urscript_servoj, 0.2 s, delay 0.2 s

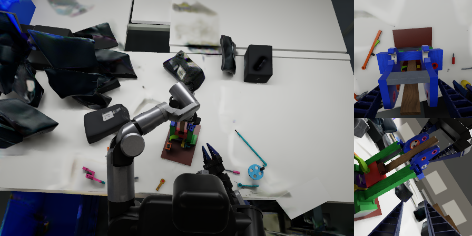R joints 25 -25 23 -125 5 -12 -137, 352 -105 200, 87 48 10, 15 -46 87, 38. L joints -123 35 -96 -62 -61 -81 -126, 454 11 281, 12 -4 -99, -28 -96 0, 92. Camera 55 48 1298, 38 0 -93, 4 -100 2
servoj([0.4380, -0.4317, 0.3995, -2.1898, 0.0922, -0.2019, -2.3887]) # right
rq_move(160) # right
servoj([-2.1460, 0.6080, -1.6841, -1.0846, -1.0584, -1.4069, -2.2047]) # left
rq_move(27) # left

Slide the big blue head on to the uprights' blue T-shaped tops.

rq_move(159) # right
servoj([-2.1463, 0.6088, -1.6860, -1.0833, -1.0652, -1.4043, -2.2078]) # left
rq_move(25) # left
